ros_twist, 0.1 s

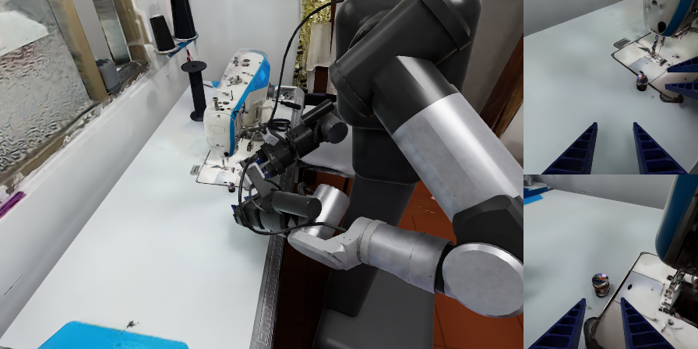R 307 70 41, 65 68 -34, 72 -69 -1, 38. L 254 200 79, 80 -38 -47, -43 -90 0, 40. Camera -20 658 652, 31 -67 -67, -91 -41 -1

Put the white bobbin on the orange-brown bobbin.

right_twist: {linear: {x: -0.036, y: -0.048, z: 0.024}, angular: {x: 0.03, y: 0.00, z: 0.29}}
right_gripper: {position: 0.045}
left_twist: {linear: {x: 0.000, y: 0.000, z: 0.000}, angular: {x: 0.00, y: 0.00, z: 0.00}}
left_gripper: {position: 0.040}
